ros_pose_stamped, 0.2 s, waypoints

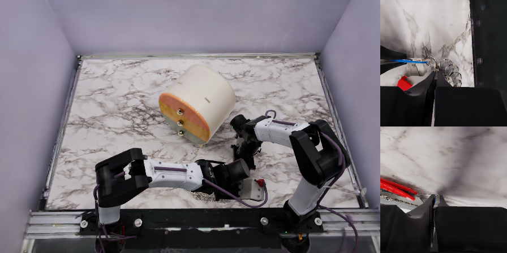R 158 -127 14, -26 27 -93, -16 -96 -23, 4. L 97 -103 29, 1 -54 -84, -98 15 -11, 4. Camera -164 38 965, 49 0 -87, -1 -100 0
right_pose: {position: {x: 0.1576, y: -0.1269, z: 0.0136}, orientation: {x: -0.980, y: 0.063, z: 0.140, w: 0.128}}
right_gripper: {position: 0.0036}
left_pose: {position: {x: 0.0972, y: -0.1029, z: 0.0291}, orientation: {x: 0.613, y: -0.738, z: 0.220, w: 0.176}}
left_gripper: {position: 0.0037}

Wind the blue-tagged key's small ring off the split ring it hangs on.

right_pose: {position: {x: 0.1579, y: -0.1269, z: 0.0135}, orientation: {x: -0.980, y: 0.063, z: 0.139, w: 0.128}}
right_gripper: {position: 0.0000}
left_pose: {position: {x: 0.0973, y: -0.1027, z: 0.0291}, orientation: {x: 0.611, y: -0.735, z: 0.228, w: 0.184}}
left_gripper: {position: 0.0000}
